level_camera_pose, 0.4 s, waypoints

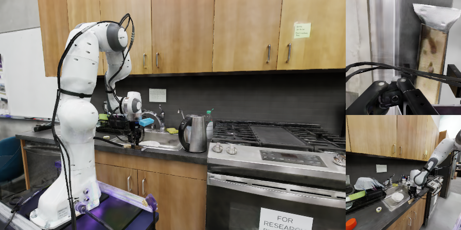R -245 354 1054, -1 100 0, -30 0 -95, 48. Camera 501, 0 14 99, 100 0 0
R439588513499600500470500405048

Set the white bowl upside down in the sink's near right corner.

R439577514499600501471501404048
